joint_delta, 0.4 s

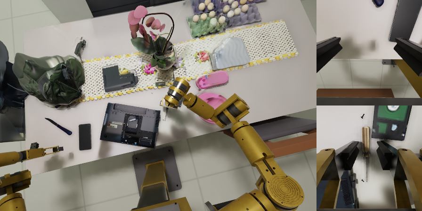R joints -35 77 53 -76 32 114 71, 473 -203 41, 12 -6 -99, -42 -91 0, 34. L joints 33 49 -64 -115 -78 135 -70, 350 484 133, 2 -2 -100, 2 -100 2, 91. Camera 300 -98 1052, 18 -4 -98, -22 -98 0

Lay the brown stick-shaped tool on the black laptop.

R497500500503498493501501 L498498499504501500505500
